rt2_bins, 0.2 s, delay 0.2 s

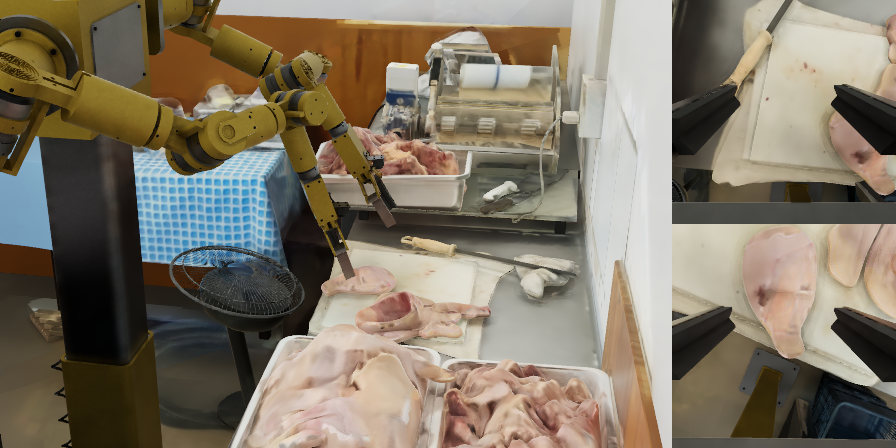R 462 61 59, 30 13 -94, 39 -92 -1, 91. L 540 220 110, 52 2 -85, 12 -99 5, 90. Camera 779 -1714 940, -17 90 -40, 98 19 0

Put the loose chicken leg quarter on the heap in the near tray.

0 130 129 121 128 128 128 0 128 128 128 128 128 128 1
